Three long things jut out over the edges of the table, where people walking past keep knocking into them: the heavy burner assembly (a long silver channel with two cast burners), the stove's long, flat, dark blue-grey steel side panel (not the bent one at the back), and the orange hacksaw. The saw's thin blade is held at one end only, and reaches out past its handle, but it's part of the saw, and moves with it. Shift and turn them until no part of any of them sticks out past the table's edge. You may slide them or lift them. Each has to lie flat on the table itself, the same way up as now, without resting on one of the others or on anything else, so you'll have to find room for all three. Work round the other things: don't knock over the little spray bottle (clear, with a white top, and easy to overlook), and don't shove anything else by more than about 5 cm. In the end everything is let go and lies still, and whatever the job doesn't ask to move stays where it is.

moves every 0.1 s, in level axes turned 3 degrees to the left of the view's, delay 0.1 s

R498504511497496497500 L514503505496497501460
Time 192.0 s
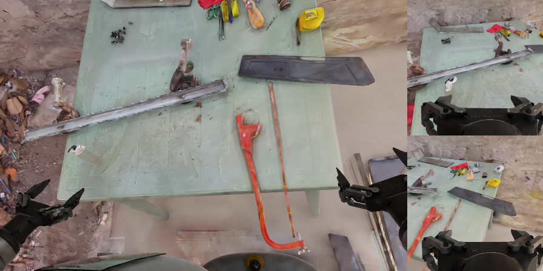C561 R590642292481557580597502522103e584595146 L429644302527559576594500467104e433607158

R497508522494492495500 L527506511491495501460
R496509536493488492500 L548503519489494501460e355429535
R496513543491486489500e589499564 L558514515482493503463e332432591
R495514547490485488500e616455583 L572523514476490503475e353467647
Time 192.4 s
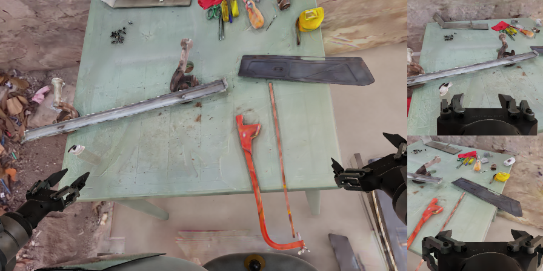C561 R589646302476566571594497534103e603597159 L436643310521563575597499474059e415602164

R495516545489485488500 L580531510469488504486e394510687
R498519543488484488500 L582540504463487508500e442541712
R500517544489485488500e548444607 L580546498458487514500e477540734
R504515547489486487500e527450602 L580551491456490518500e481481773
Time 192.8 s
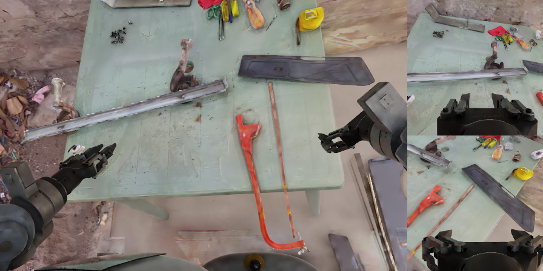C561 R584652320473580554583491555103e639579196 L459642322522567571597482486040e392605195

R504516550488485486500e513450607 L578551486456493523500e500433788
R509517559486482483500e501439626 L564556475458494529500e524397777
R518519570484479478500e487425645 L546561470460492534500e550385750
R526520581482476473500e473422658 L530563467466491538500e571384717
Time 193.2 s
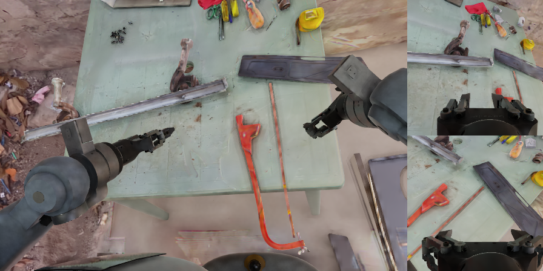C561 R575658328468584543574494567103e643572221 L496646324533578553594466491040e394610245

R536518592481473468500e456417668 L518560471473490539500e587392679
R548514601481471463500e437412672 L515553479482490536500e598408639
R561506609483470460500e418413666 L521540491491491528500e599435594
R569499613486472460500e401424648 L535527501498494515500e584474547
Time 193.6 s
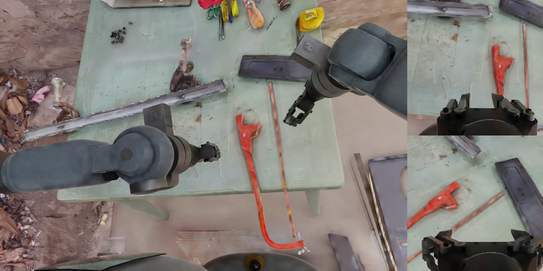C561 R564671340466592519555503583103e635568254 L515663311508596528600491504040e417591293

R565492610490477464500e390449619 L548523497498496505500
R547495582495486475500e412482574 L536526497497497502500
R525507550497493486500e438508541 L524528500497498501500
R513510520499499495500 L508518502e514496503
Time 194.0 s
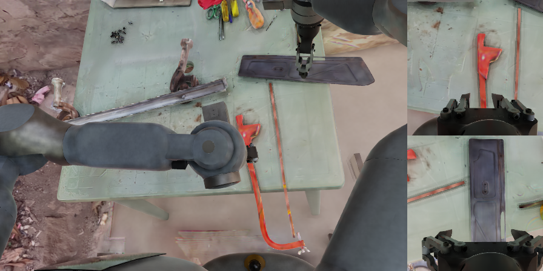C561 R579673372498600501529500596103e604555292 L531675310498597524600500509040e444587304

R508507503 L502506500e506490505
R503501501 L499499504
R501500501
hold
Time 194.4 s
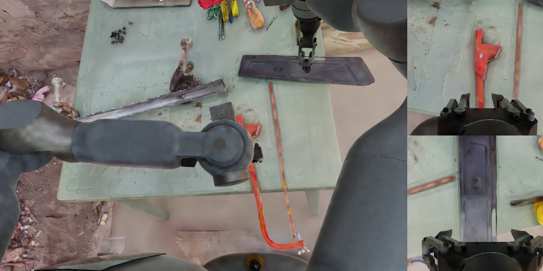C561 R580675373500600500530500595103e599558295 L532676310497597523600501509040e446587304

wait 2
R501512500 L501509502
R501521500 L500517504
R500524499499499500500 L498519503e504495503
R499513500 L499511502e505488505
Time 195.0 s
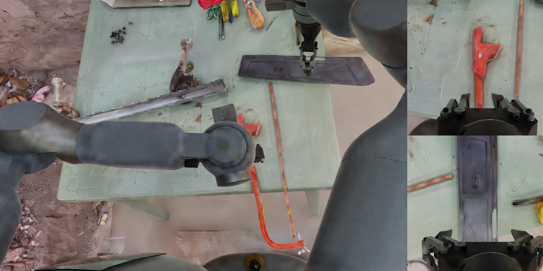C561 R581680373500600500529500596103e598561295 L532680310498597523600500509040e447588304

R500510501 L499507504
R501510501 L499508503
R500512500 L499509501
R500509500 L500508501500501500500
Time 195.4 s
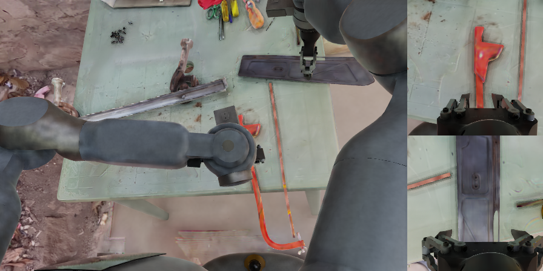C561 R581685373500600500529500596103e596564296 L532684311498597523600500509040e448586305

R500507500 L499507501e502495502
R499506501 L499506501e502494503
R499506501 L499504502
R498506500 L499504501
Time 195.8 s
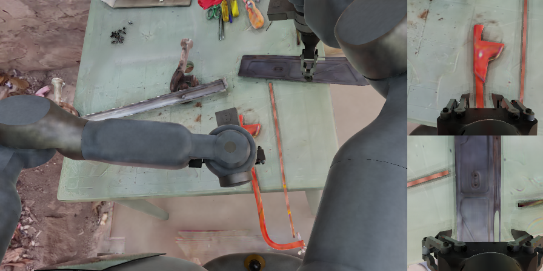C561 R581688373500600500529500596103e594567296 L532686312498597524600500508040e449585305

R499506500 L499505500
R498504500 L499504500
R499502501 L500503500
R499500501 L500501500
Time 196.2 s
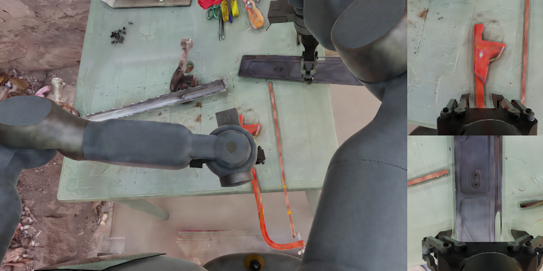C561 R581690373500600500529500596103e593568296 L532688312498597524600500509040e449585305

hold
R498500499
R498500499
hold
hold
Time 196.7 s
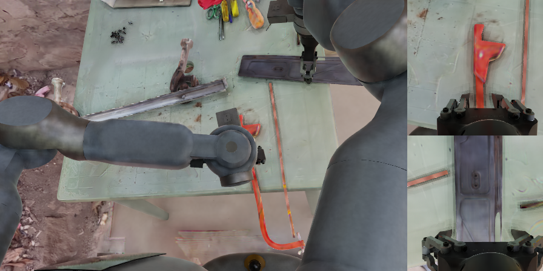C561 R581690373500600500529500596103e593568296 L532688312498597524600500509040e449585305

hold
R500500500500499500460 L500500499500500500460
R500500501500499500460 L500500499500500500460
R501500500500500500460 L500500499500500500471
R501500500500500499460 L500500500500500500487
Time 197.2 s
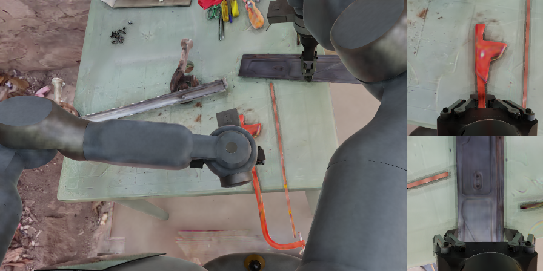C561 R581690373499600500528500596082e593568296 L532688312498597524600500508014e449585305

R500500500500500500460 L500500500500500500486
R500500500500500500460 L500500500500500500486
R500494500 L500489500
R500488500 L500479500
